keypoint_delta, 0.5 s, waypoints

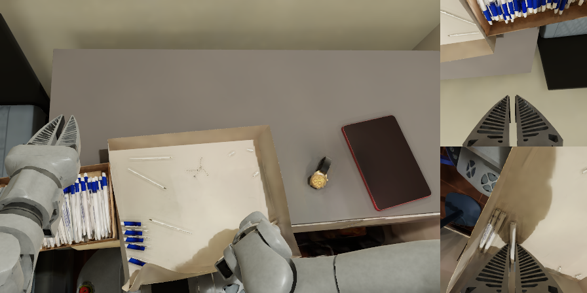R 236 859 129, 29 93 23, -62 0 79, 8. L -189 660 292, -1 54 84, -100 1 -1, 11. Camera 881, 14 92 37, 99 -15 0

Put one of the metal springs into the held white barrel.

R500491499497500504503500497 L500500500495500500504500500
